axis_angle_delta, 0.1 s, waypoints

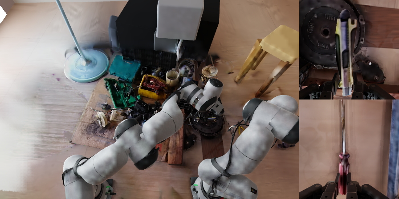R 336 -818 15, -12 -14 -98, -1 -99 14, 16. L 390 -320 164, -8 0 -100, -100 1 8, 31. Camera -101 10 1187, 54 0 -84, -2 -100 -1

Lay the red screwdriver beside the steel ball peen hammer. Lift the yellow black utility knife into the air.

right position: -0.1 0.1 0.0; rotation: 0.02 0.96 0.28 0.2; gripper: 0.0
left position: 0.0 0.0 0.0; rotation: -0.07 0.09 -0.99 0.8; gripper: 0.0
